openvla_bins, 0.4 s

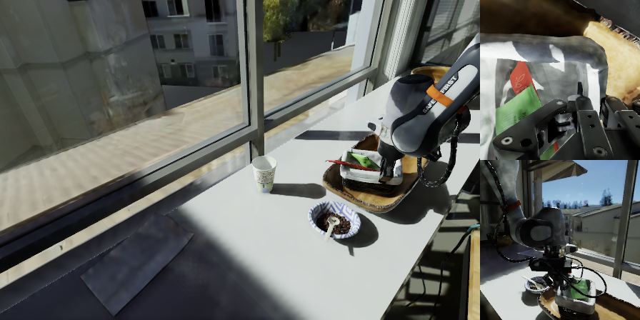R 456 64 871, 11 75 65, -35 64 -68, 11. Camera 661, -6 -82 -56

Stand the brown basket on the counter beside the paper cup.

107 84 88 128 128 128 1
